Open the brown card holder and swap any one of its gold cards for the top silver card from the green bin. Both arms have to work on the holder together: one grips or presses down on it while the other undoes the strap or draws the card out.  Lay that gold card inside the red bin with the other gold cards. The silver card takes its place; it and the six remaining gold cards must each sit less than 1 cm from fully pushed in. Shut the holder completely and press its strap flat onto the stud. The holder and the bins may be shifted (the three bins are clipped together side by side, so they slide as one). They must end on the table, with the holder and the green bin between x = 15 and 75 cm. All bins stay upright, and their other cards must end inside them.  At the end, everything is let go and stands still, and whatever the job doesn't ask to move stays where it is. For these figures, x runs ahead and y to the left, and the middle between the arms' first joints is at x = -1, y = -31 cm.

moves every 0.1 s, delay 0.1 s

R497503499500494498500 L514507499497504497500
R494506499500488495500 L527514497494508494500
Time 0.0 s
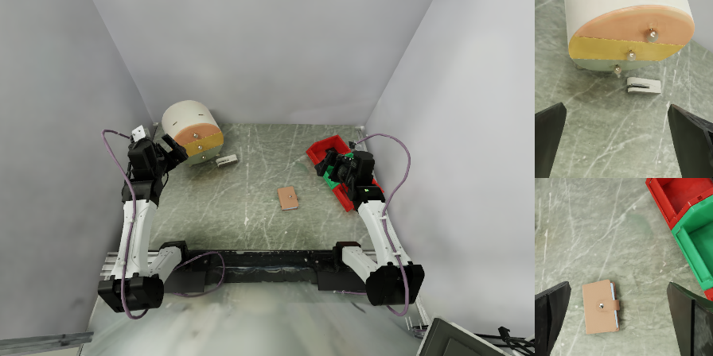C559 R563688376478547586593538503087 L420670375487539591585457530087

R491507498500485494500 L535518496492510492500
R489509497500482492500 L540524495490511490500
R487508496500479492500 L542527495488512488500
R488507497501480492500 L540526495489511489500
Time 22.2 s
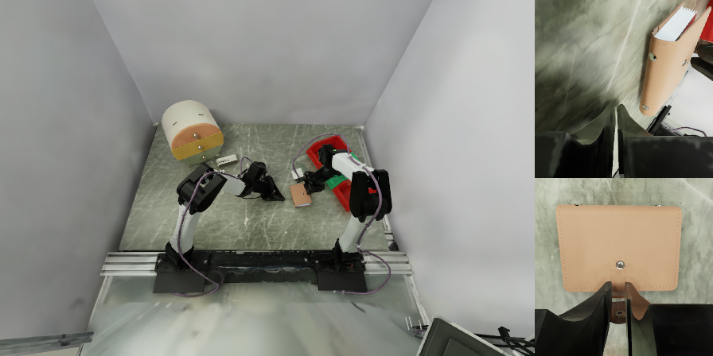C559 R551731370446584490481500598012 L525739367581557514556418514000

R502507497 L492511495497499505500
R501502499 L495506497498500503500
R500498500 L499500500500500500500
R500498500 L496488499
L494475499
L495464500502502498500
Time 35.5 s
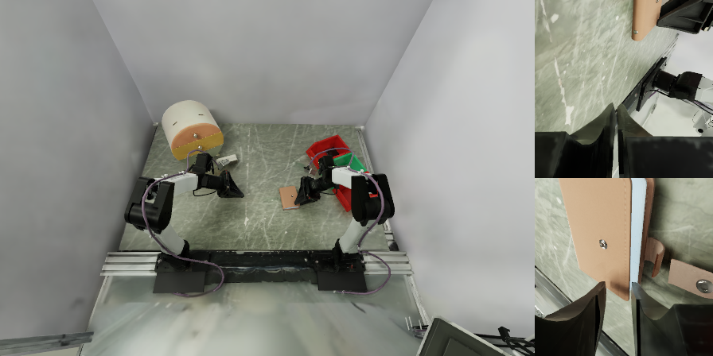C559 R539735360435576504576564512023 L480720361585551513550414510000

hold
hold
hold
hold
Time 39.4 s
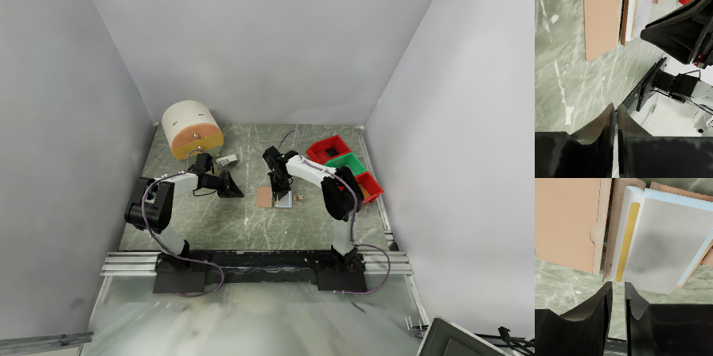C559 R519732363488599505598511514005 L480720361585551513550414510000

R514486506501495508500
R511490505502495506500
R510493504502496505500
R511495503502496504500
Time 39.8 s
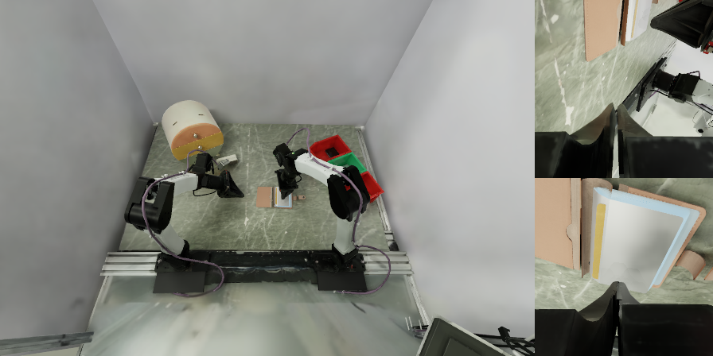C559 R523731364483599503597516516000 L480720361585551513550414510000

R511495504502497504500
R511494506503498503500
R510493506503498503500
R510494505503497503500
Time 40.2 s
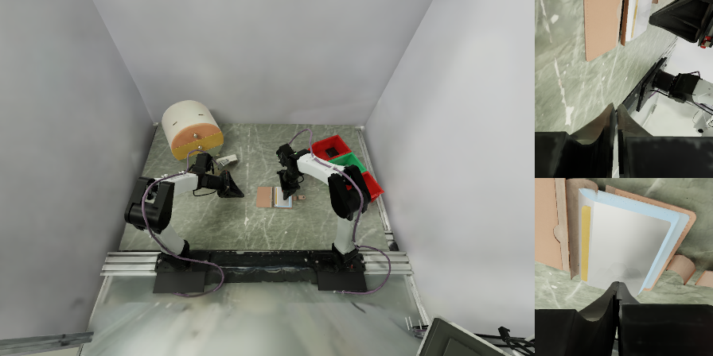C559 R526733365483598502597517516000 L480720361585551513550414510000

R509493504503497503500
R508493503503498503500
R505491503503498503500
R503490502503498503500
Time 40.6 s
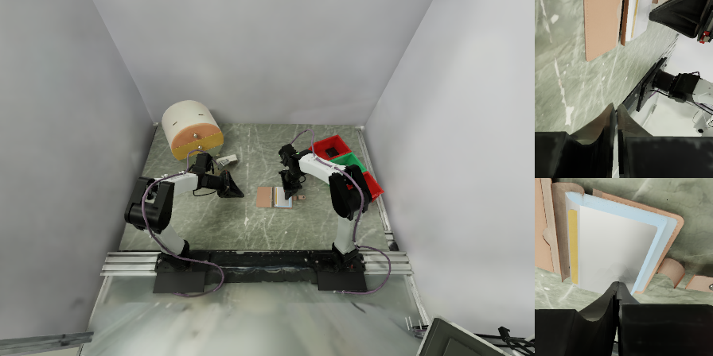C559 R528734365482598502597517517000 L480720361585551513550414510000

R502489503503498503500
R502489502503498503500
R502489502503498503500
R502490502502499502500
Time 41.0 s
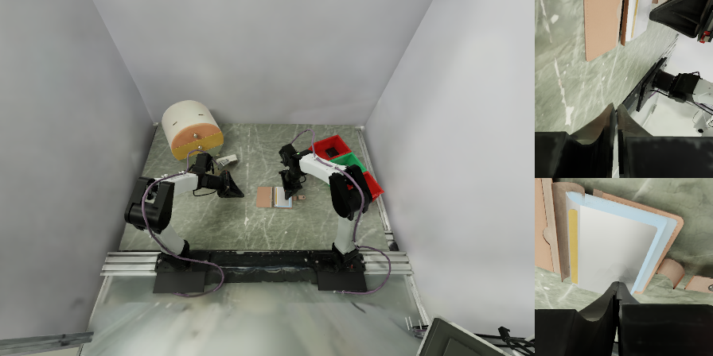C559 R528733366481598503597518517000 L480720361585551513550414510000

R502494501
hold
hold
hold
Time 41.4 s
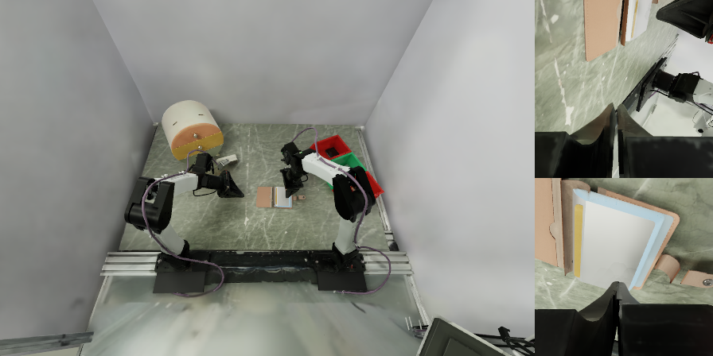C559 R528731366479598505596519519000 L480720361585551513550414510000

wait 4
L513505505500503500500
L526510511500506499500
L537515516500508499500
L530511512501506499500
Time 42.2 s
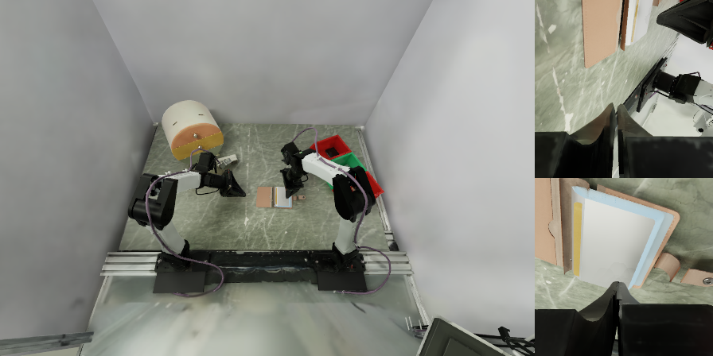C559 R528731366480598504596519519000 L485723364586551508550414509000

R498504500500503500500 L529509513502506498500
R497507499500505499500 L530508516502506498500
R496510498500508499500 L537511520502508497500
R497510499500508499500 L530509512502507498500
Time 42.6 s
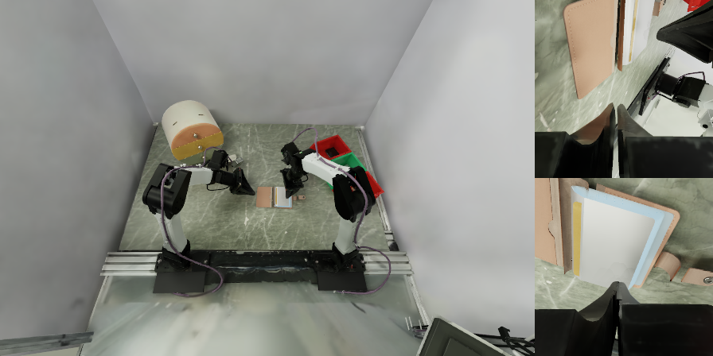C559 R528731366480598504597519516000 L495727369587550503549413505000

R496511499500509499500 L527509505501505498514
R494511500501509499500 L523507503500503498514
R493512500501509499500 L525507505501503498513
R494512499501508498500 L523507504501503498500
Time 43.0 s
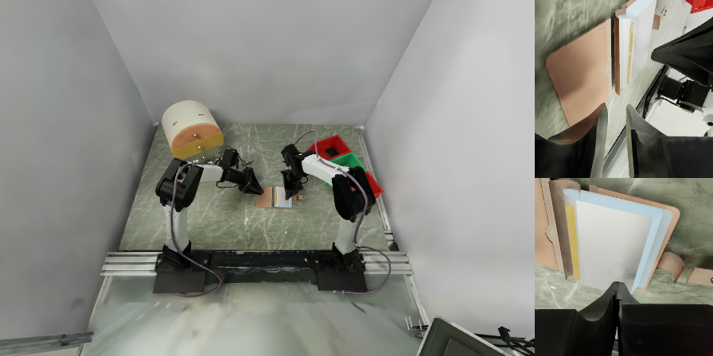C559 R528733365480598504598520509000 L503731371587549499549413502014

R494511500502508498500 L519506502
R495511501502507498500 L515504502
R496511501501507497500 L513503502
R496510502502506498500 L512504502
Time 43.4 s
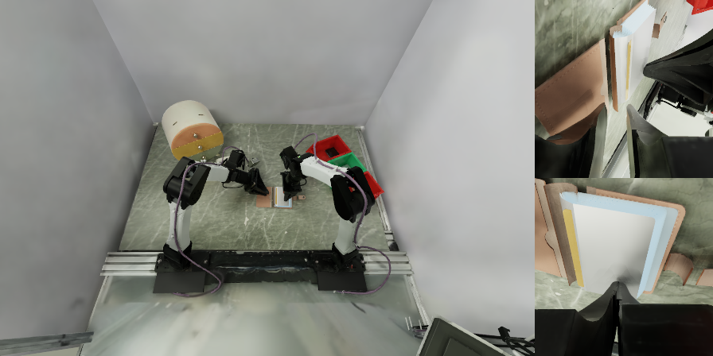C559 R527735364481598505598519504000 L507733371588548497548412502014

R497510501502506498500 L512504502
R497511501501505497500 L511505502
R497511500501505497500 L511505502
R497510500501504497500 L509503501
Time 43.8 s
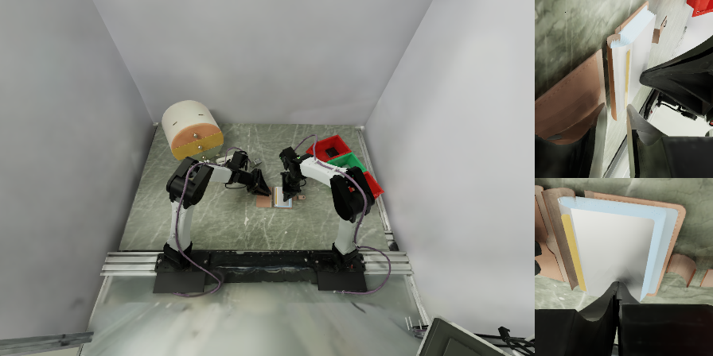C559 R526735364481598506598519500000 L509734371588548497548412501014

R497510500501503497500 L507502502
R497510500501502498500 L505500502
R498510500501502498500 L504500502
R498510500 L503501501
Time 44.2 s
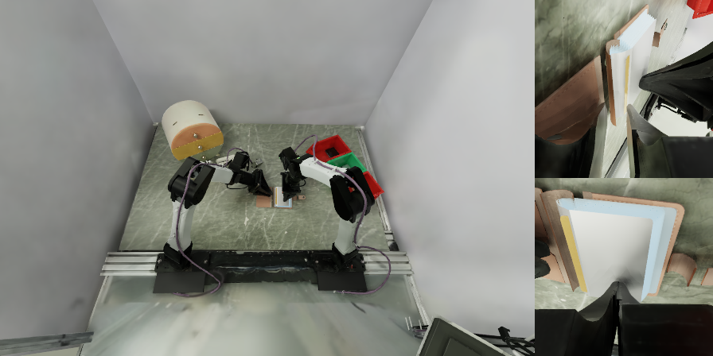C559 R526735364482598506598518498000 L511734371588548497548412501014

R498510500 L503501501
R498510500 L502501501
R498510500
R498509500
